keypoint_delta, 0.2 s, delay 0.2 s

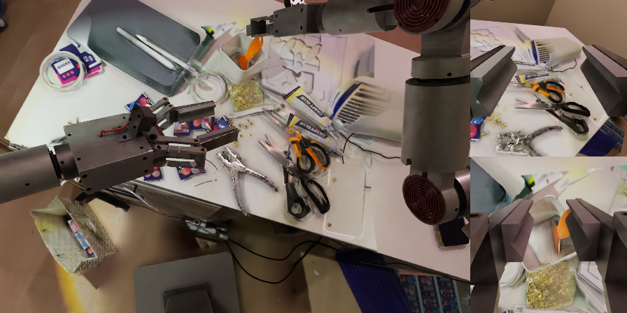R 131 489 406, -28 81 51, 95 15 28, 27. L 41 401 163, 88 25 40, 47 -43 -77, 53. Camera 640, 15 95 26, 99 -16 0

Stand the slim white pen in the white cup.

R473477492495498499503499503 L500500500502498497498502504
